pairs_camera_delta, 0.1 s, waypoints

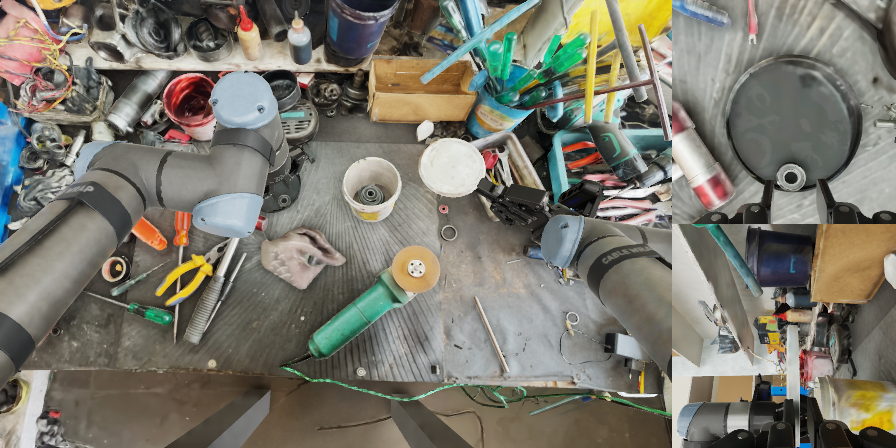R 257 -64 687, -84 -52 14, 0 26 96, 13. L -112 -70 775, 0 26 97, 77 -61 16, 33. Camera 793, 0 -26 -97

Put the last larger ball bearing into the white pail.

R: position x=+0 y=+1 z=+0 rotation rx=-0.4 ry=-0.5 rz=-0.1 grip=-13 | L: position x=-1 y=+4 z=+13 rotation rx=-0.2 ry=+0.0 rz=-0.4
